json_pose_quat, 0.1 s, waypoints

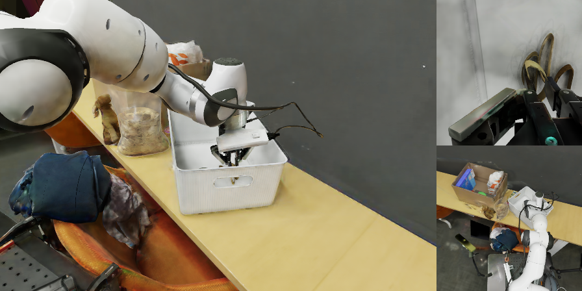R 798 -149 37, 16 -3 -99, -66 74 -13, 19. Camera 172 -446 549, 73 42 -54, 52 -85 5
{"arm": {"position": [0.798, -0.149, 0.037], "rotation": [0.068, -0.360, 0.930, -0.044], "gripper": 0.019}}

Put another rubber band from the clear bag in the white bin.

{"arm": {"position": [0.797, -0.150, 0.040], "rotation": [0.069, -0.359, 0.930, -0.044], "gripper": 0.004}}
